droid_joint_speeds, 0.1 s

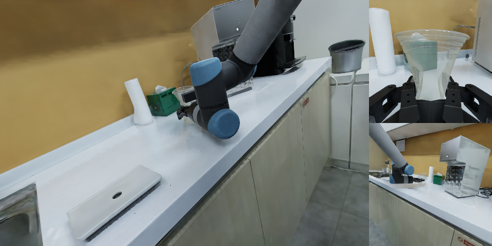R joints -180 -59 104 -45 -245 180, 719 23 63, 90 -43 0, -43 -90 1, 38. Camera 199 468 239, 75 -58 -33, -66 -70 -27

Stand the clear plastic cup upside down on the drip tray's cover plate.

[0.00, -0.03, -0.01, 0.04, 0.00, 0.00, 0.56]
